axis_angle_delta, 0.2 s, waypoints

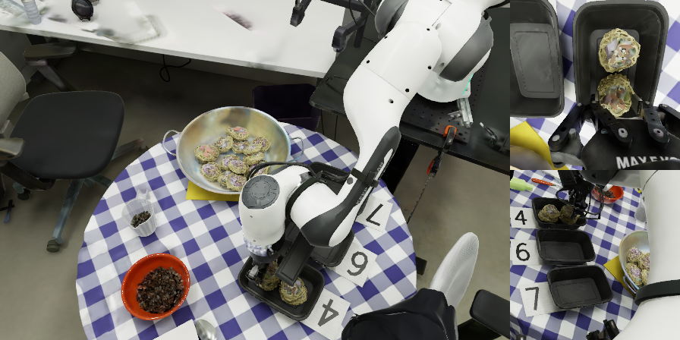R 701 -209 50, -1 6 -100, 100 -6 -1, 56. Camera 1042 -60 958, -53 -28 -80, -47 88 0

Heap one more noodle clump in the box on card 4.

position: 0.4 0.0 -0.3; rotation: -0.77 -0.30 -0.56 1.0; gripper: 1.8
